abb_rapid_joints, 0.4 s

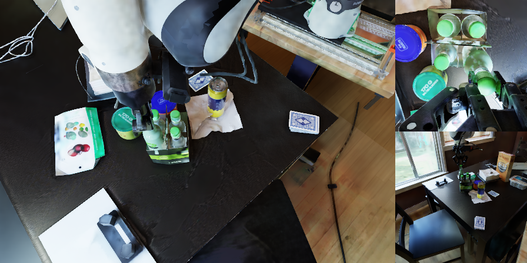R joints -14 46 -1 -68 0 113 35, 729 -184 231, -2 1 -100, 75 67 -1, 25. Camera 892 80 731, -37 -28 -89, -60 80 0
MoveAbsJ [-13.7,46.2,-0.7,-68.1,0.3,113.4,34.7], vmax, fine, tool0;
g_MoveTo 25.3;

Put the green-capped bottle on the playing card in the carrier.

MoveAbsJ [-13.9,49.4,-0.6,-72.2,0.5,121.7,34.2], vmax, fine, tool0;
g_MoveTo 0.1;
